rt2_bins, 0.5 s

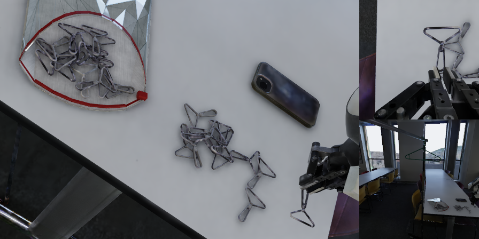R 486 -421 90, 2 1 -100, 50 87 1, 12. Camera 302 210 696, 38 -52 -76, -22 -85 47

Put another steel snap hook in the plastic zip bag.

0 128 128 129 128 128 128 254
